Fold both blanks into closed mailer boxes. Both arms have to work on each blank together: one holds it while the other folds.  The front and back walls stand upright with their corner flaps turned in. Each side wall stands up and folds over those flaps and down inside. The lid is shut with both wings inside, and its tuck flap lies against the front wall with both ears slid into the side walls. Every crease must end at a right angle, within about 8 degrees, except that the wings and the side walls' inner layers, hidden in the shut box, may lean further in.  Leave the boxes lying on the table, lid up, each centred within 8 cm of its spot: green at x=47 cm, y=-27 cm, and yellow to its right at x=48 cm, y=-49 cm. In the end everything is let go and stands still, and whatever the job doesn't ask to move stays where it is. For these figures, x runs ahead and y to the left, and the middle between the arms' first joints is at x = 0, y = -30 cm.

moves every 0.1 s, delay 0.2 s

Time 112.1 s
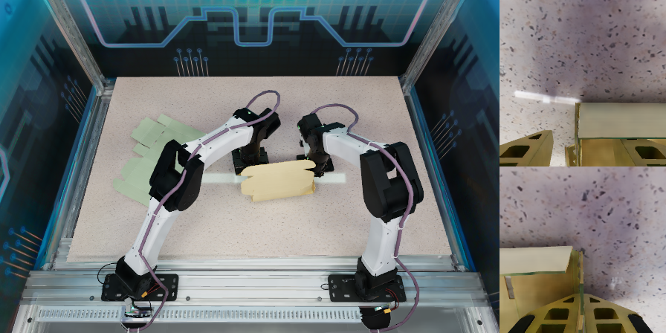C561 R549736374498599510599501512000 L500733375501600502599499516041

L508485488501501491506
L508476489502501484506
L508461490505500478500
L512445496509500473500
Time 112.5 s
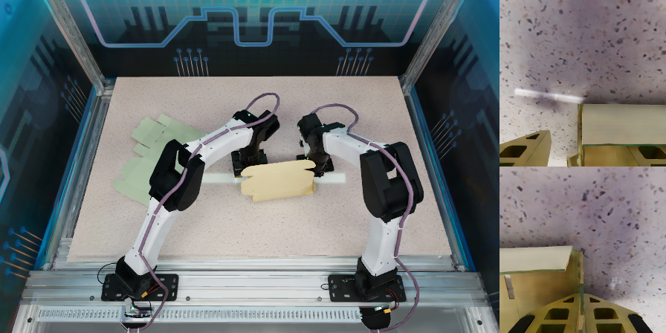C561 R549736374498599510599501512000 L499735373501600499599499516045

L511450503510500478500
L510463506508501485500
L514478504506502488500
L516483501504502487500
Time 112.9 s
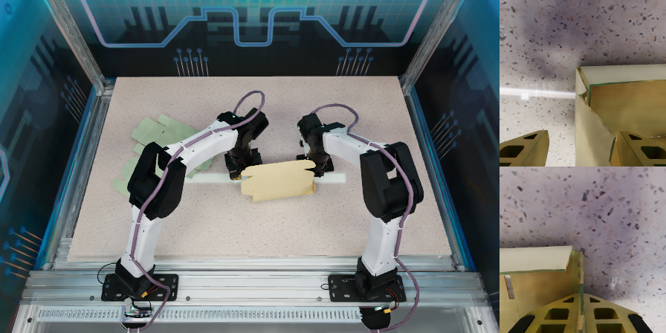C561 R549736374498599510599501512000 L500726371520598502596480518047

L516483501504501490500
L516480502504501493500
L517479503505501495500
L520480505505500496500
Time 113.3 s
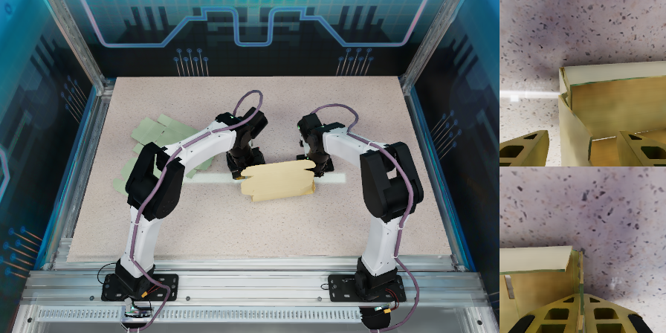C561 R549736374498599510599501512000 L502727370525597501595475517047

L521484505504500497500
L521491503503500499500
L518500501
L514504500
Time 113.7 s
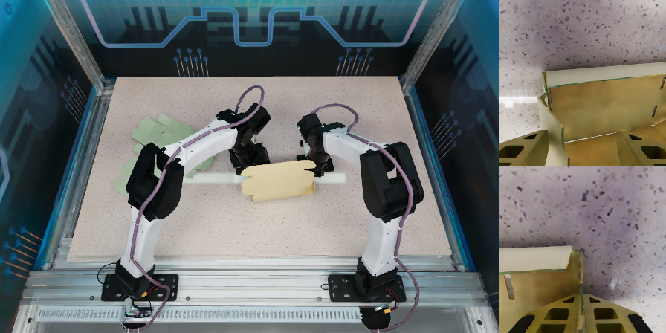C561 R549736374498599510599501512000 L507723373528596505595471516047

L511504500501500502500
L510502501
L509501501502500502500
L508501501502500502500
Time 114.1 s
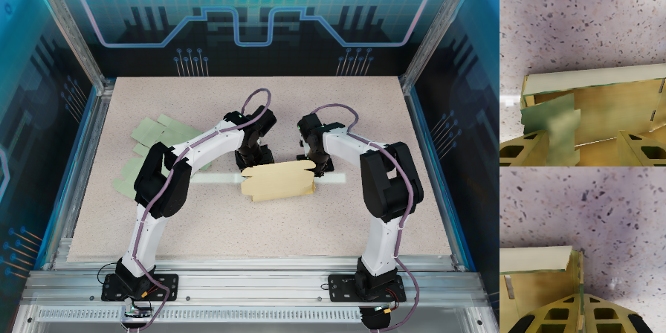C561 R549736374498599510599501512000 L509727372527596503595473516047

L507502502503499502500
L505503501503499502500
L504501501503499502500
L502501500502500502500
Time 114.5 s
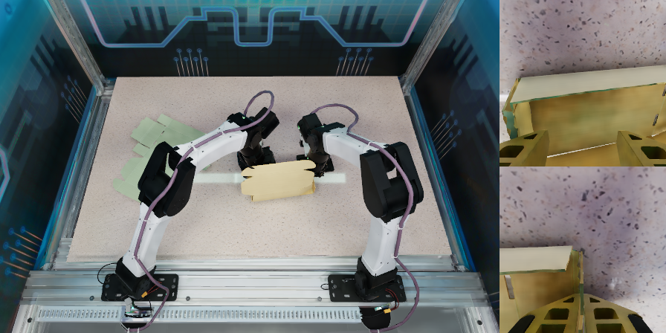C561 R549736374498599510599501512000 L510729372526597502595474516047

L502493499502500503500
L501486498501500503500
L503478500
L503472500502500502500
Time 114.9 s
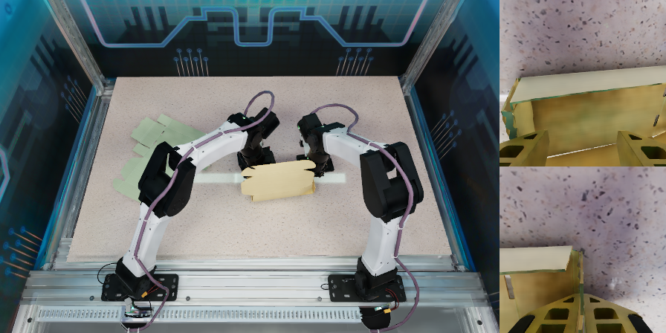C561 R549736374498599510599501512000 L510729372526597502595474516047

L501479499502500502500
L498489496501500503500
L487498492500500510484
L477500491499500516484
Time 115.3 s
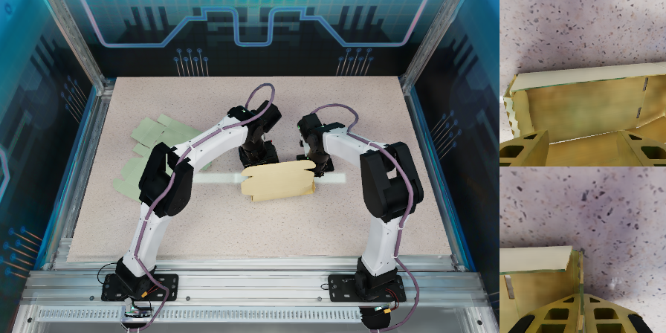C561 R549736374498599510599501512000 L511723373526596503595474516047

L472502490499500520492
L471503491499500521500
L479501492500501516500
L488498494501501511500
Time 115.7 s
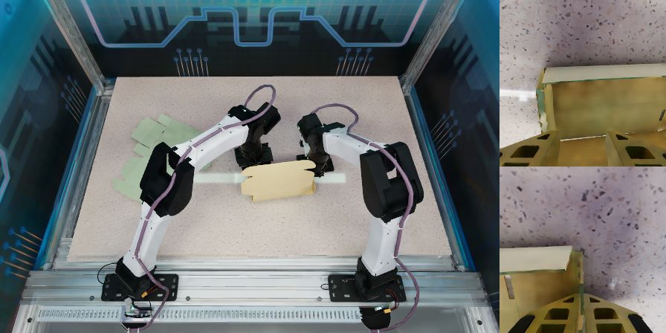C561 R549736374498599510599501512000 L506724372515599501597485517032

L495495496502501506500
L498494498502501504500
L499494498502501504500
L499494498502501504500
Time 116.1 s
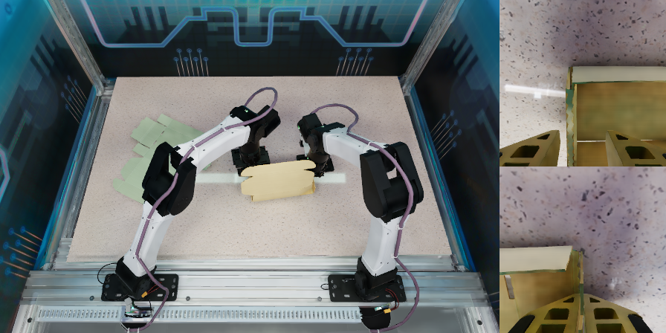C561 R549736374498599510599501512000 L502726371507600500598493517032

L499494498502501504500
L499495498501501503500
L499498498
L498499500
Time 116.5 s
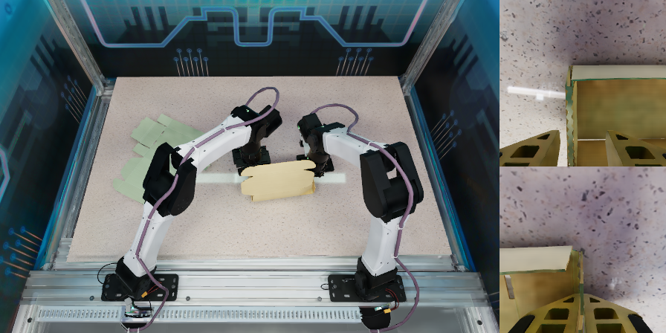C561 R549736374498599510599501512000 L502725370505600501599494516032

hold
hold
hold
hold
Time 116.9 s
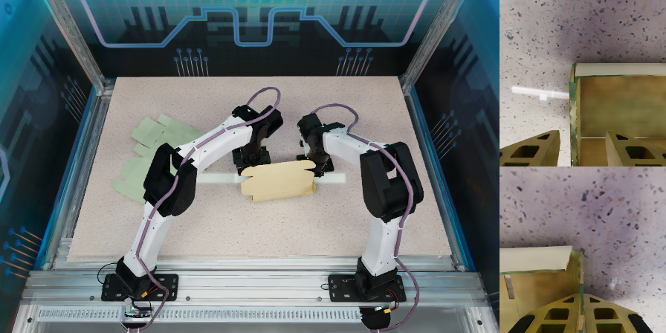C561 R549736374498599510599501512000 L502724370503600501599496516032

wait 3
R500500500500500500505 L498505503504500502500
L495510505507500504500
L496518505507500503500
L498523503506499501500
L501522503505499499500
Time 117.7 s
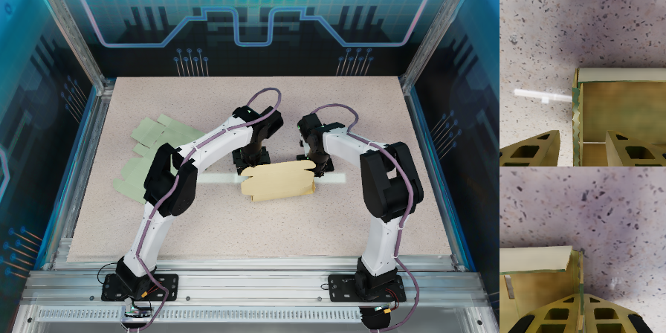C561 R549736374498599510599501512000 L500727371500600503599500515032

L502520504505499498500
L503512504505499498500
L502507503504500499500
L503502502503500499495
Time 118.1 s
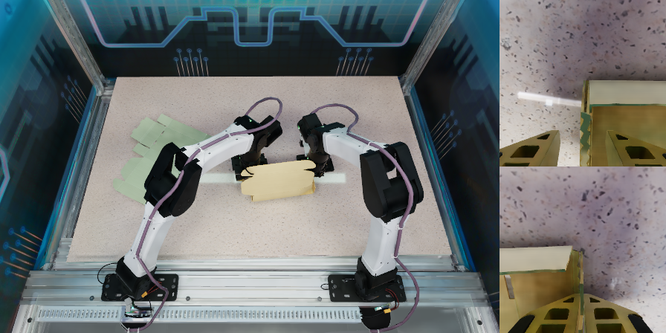C561 R549736374498599510599501512000 L499733370498600505599501515032

L502502501503500499495
L501502500502500499490
L501502500502499499490
L500501500502499499490
